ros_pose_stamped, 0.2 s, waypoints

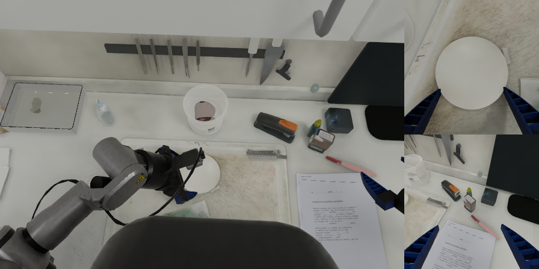R 339 -419 222, 74 31 -60, 38 -93 -1, 102. L 366 37 20, 20 -46 -86, -92 -39 0, 100. Camera 103 -19 884, 42 2 -91, 4 -100 0
right_pose: {position: {x: 0.3393, y: -0.4190, z: 0.2220}, orientation: {x: -0.878, y: -0.171, z: -0.437, w: 0.089}}
right_gripper: {position: 0.1022}
left_pose: {position: {x: 0.3663, y: 0.0373, z: 0.0201}, orientation: {x: 0.806, y: -0.532, z: 0.217, w: 0.144}}
left_gripper: {position: 0.1004}

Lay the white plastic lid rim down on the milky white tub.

left_pose: {position: {x: 0.3666, y: 0.0383, z: 0.0297}, orientation: {x: 0.806, y: -0.532, z: 0.217, w: 0.143}}
left_gripper: {position: 0.0944}
